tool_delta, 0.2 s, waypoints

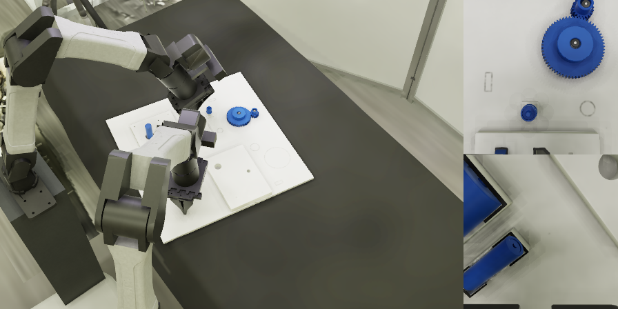R -101 1079 621, 3 99 12, 98 -1 -22, 0. L -102 1055 873, 40 90 20, 45 0 -90, 9. Camera 1098, 0 81 58, 100 0 0

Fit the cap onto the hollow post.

R494500513500495500500 L505501498500501500491
